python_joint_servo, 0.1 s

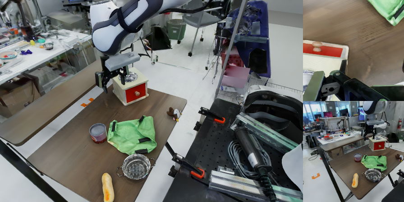R joints -6 51 8 -78 -8 129 18, 728 9 141, -3 1 -100, 24 97 0, 88. Camera 231 478 630, 41 -64 -65, -84 -54 0
arm.servo_j([-0.105, 0.897, 0.148, -1.369, -0.131, 2.246, 0.314])
arm.gripper.move(0.088)

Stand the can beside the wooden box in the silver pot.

arm.servo_j([-0.008, 0.836, 0.147, -1.519, -0.143, 2.354, 0.435])
arm.gripper.move(0.087)
